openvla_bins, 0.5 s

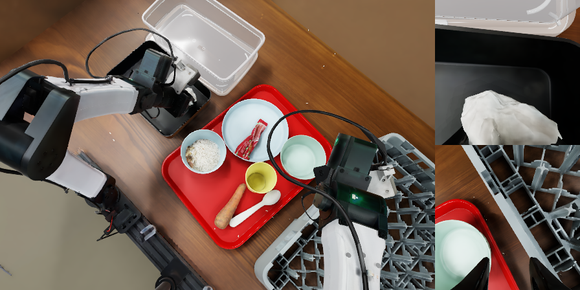R 264 90 622, 41 5 91, 21 97 -15, 31. L -84 -128 815, 48 -5 88, 72 59 -36, 39. Camera 772, 1 -27 -96

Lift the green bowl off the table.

109 124 141 138 141 196 81 128 128 128 128 128 128 99
